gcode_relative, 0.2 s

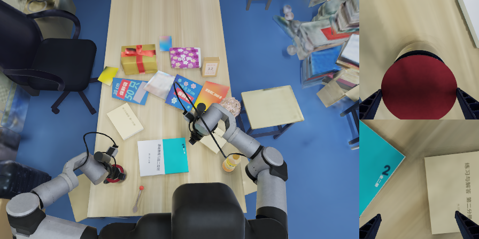R 469 -75 150, 16 14 -98, 70 -72 0, 89. L 304 350 107, 16 -6 -98, -34 -94 0, 90. Camera 63 29 1275, 40 -1 -92, -4 -100 -1

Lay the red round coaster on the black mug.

T1 G91 G1 X0.0 Y0.0 Z0.0 A0.0 B0.0 C0.0 S88.1
T2 G91 G1 X2.2 Y-0.4 Z-4.5 A0.0 B0.0 C0.0 S50.0
